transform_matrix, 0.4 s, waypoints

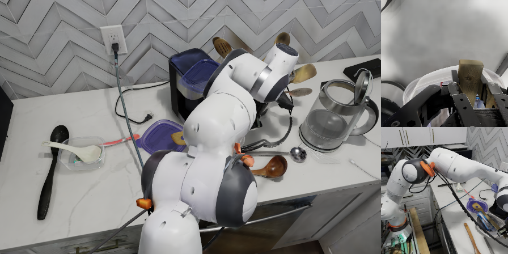R 540 -423 66, 4 21 -98, -100 4 -3, 25. Camera -1 -39 865, 59 -20 -78, -31 -95 0
matrix: -0.031 -0.999 0.035 0.540 -0.977 0.037 0.209 -0.423 -0.210 -0.028 -0.977 0.066; gripper: 0.025

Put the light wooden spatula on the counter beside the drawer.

matrix: -0.037 -0.999 0.038 0.543 -0.976 0.044 0.213 -0.420 -0.214 -0.029 -0.976 0.109; gripper: 0.000
